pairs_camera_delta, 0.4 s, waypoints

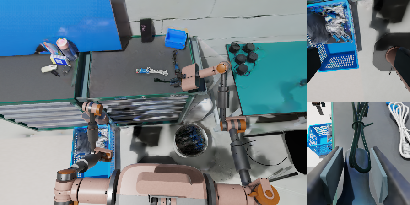R 114 -120 1032, -76 17 63, 10 -92 37, 27. L -365 147 1198, 1 43 90, 100 4 -2, 78. Camera 1863, 0 -38 -93

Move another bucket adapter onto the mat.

R: position x=-17 y=-18 z=+31 rotation rx=-0.4 ry=+0.9 rz=-0.4 grip=-27 | L: position x=+0 y=+0 z=+0
